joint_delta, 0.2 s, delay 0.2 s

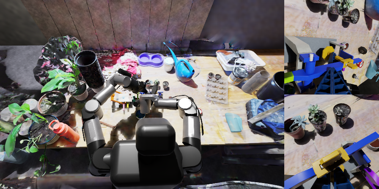R joints -91 -33 87 -89 -43 89 23, 526 -99 86, 63 -32 -70, -47 -88 -1, 5. L joints -90 41 -70 -59 118 56 46, 530 -30 157, 18 -62 -76, 20 -74 64, 0. Camera -89 27 1154, 51 -2 -86, -3 -100 1

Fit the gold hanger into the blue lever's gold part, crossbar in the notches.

R497499498500499503500495 L500500499499499499500500
